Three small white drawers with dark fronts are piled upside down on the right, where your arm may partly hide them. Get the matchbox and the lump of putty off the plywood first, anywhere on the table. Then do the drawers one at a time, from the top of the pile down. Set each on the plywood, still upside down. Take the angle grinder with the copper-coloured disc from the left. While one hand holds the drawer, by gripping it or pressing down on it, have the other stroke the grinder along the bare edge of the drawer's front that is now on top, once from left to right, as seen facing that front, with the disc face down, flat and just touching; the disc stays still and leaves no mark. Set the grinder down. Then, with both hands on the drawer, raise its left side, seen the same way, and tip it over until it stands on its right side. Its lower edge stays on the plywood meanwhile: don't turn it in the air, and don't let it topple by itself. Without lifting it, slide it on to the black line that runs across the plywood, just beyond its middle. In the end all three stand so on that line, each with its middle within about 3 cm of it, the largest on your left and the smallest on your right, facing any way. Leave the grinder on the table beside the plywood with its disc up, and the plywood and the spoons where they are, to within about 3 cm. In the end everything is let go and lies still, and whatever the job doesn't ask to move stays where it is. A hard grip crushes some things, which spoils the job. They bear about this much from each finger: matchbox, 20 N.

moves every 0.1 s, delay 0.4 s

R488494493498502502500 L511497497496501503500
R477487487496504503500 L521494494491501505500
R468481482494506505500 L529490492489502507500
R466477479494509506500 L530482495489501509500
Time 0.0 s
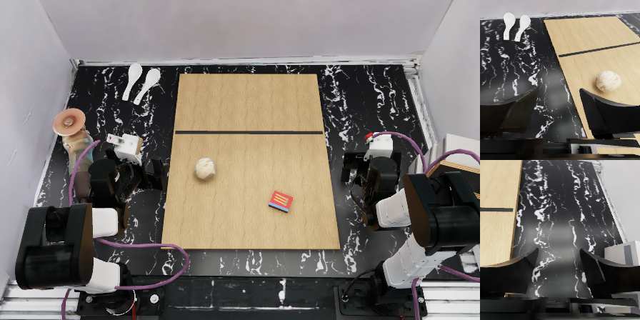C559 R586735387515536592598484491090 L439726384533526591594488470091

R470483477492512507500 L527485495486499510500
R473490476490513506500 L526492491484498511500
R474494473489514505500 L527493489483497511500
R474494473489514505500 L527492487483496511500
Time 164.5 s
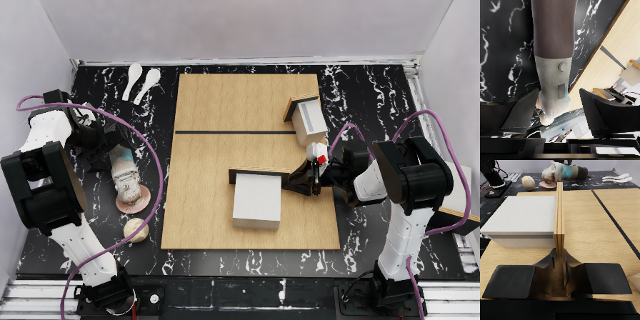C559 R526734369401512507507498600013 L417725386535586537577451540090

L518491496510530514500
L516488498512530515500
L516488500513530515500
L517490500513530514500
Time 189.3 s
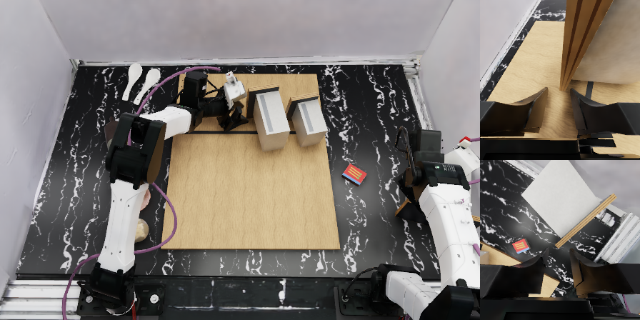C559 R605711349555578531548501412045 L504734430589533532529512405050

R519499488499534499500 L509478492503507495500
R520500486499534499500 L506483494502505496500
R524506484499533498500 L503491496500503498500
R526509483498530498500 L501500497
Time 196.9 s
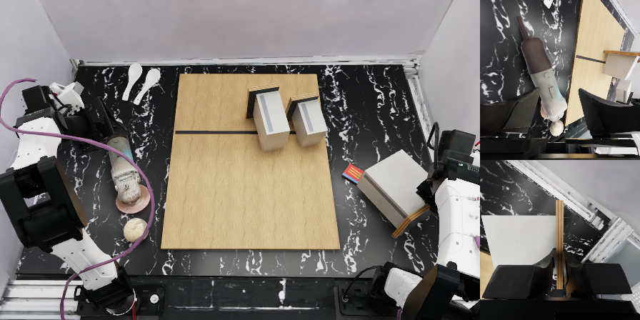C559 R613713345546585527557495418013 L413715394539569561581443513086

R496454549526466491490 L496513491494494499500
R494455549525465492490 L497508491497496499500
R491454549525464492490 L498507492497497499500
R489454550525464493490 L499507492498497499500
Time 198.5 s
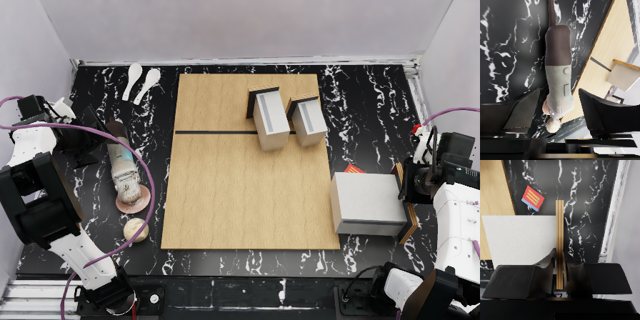C559 R596714352499587550600502500013 L408723390532577555576444534086

R464455545524475503490
R464455545524476504490
R464454544524477504490
R463454544524477505490
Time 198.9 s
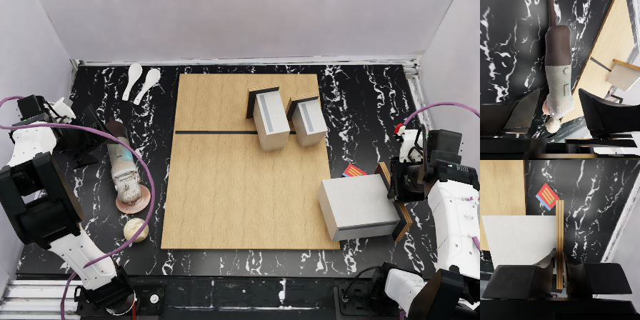C559 R589715353489587548598503517013 L408723390532577555576444534086

R455454544524473506490
R461454543524477506490
R453455543523474507490
R447455543523473509490
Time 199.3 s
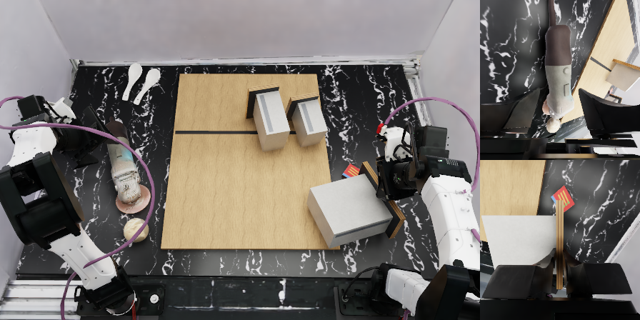C559 R582716355481587545594504533013 L408723390532577555576444534086

R454455542523477509490
R447456541523475510490
R459455539523481510490
R461454540523483510490
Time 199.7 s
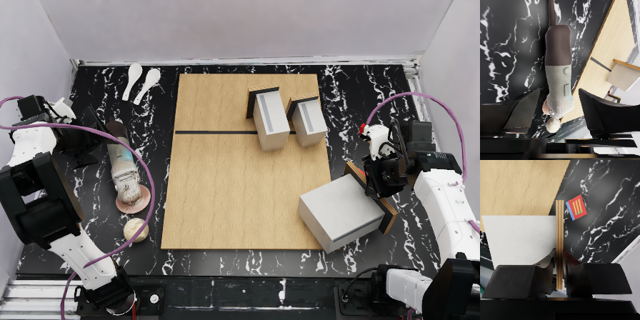C559 R575716356473587540587504548013 L408723390532577555576444534086

R453454541523481511490
R457454540523484511490
R446455540523479512490
R454455538522484513490
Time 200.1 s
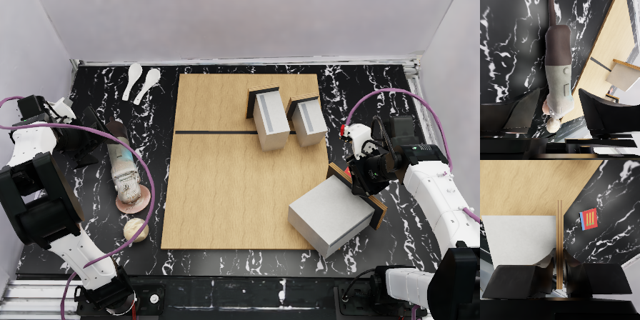C559 R567717357466588534579506561013 L408723390532577555576444534086

R451455538522482513490
R443456537521481514490
R447455536521483514490
R454455534521486515490
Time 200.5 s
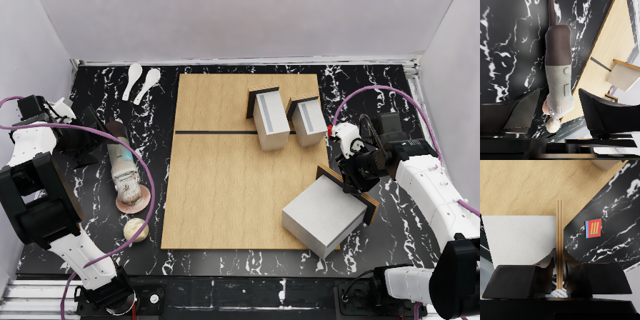C559 R561717359463588531572506569013 L408723390532577555576444534086

R450456534520485516490
R439456534520482516490
R441456534519482516490
R449456532519485516490
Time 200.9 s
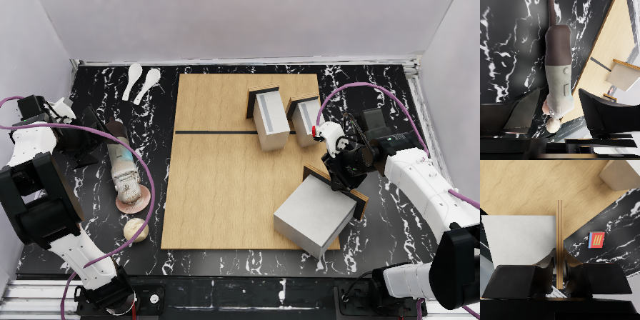C559 R554717360460588527564506577013 L408723390532577555576444534086

R461455530519490516490
R451455529518487516490
R437456531518482517490
R439456531518483517490
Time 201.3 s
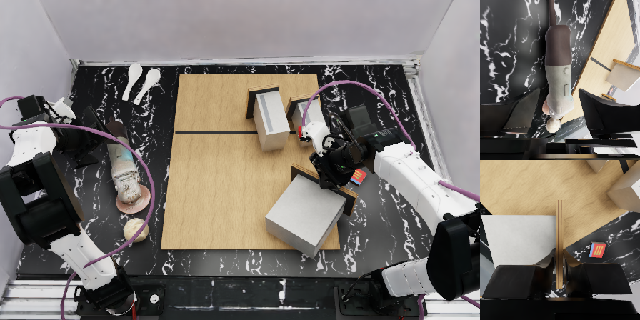C559 R547718361457587523556506582013 L408723390532577555576444534086

R448456529518486517490
R446456526517485518490
R449455526516486517490
R435456527516482518490
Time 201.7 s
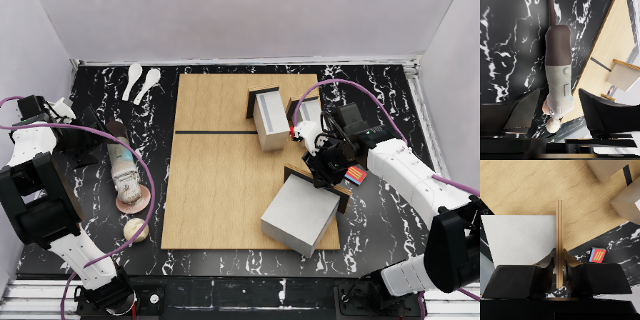C559 R542718362455587520551507586013 L408723390532577555576444534086

R442456524515485518490
R434457523515482519490
R443456521514485519490
R434457522514482519490
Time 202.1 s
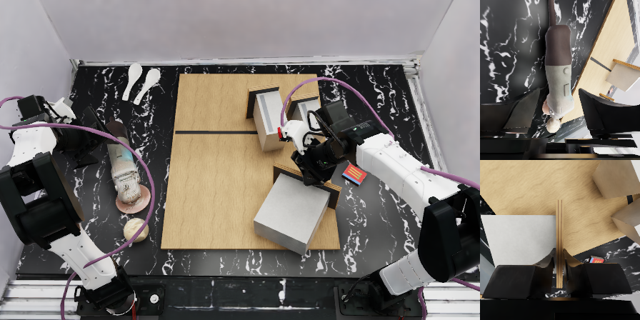C559 R538718364454587518546506589013 L408723390532577555576444534086

R441456519514485519490
R446456518513486519490
R442457516512484519490
R436457518512483519490
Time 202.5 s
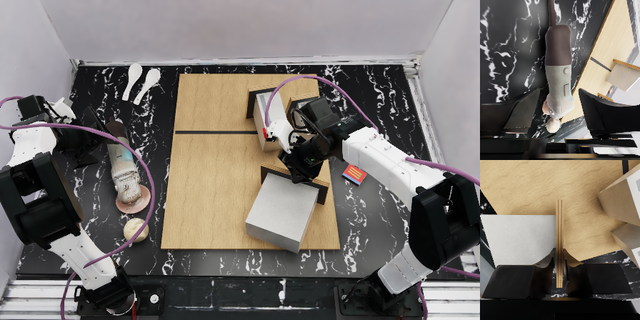C559 R529719365452587513537506593013 L408723390532577555576444534086

R439457517512484519490
R439457514511484520490
R443457512511485520490
R442456513510485520490
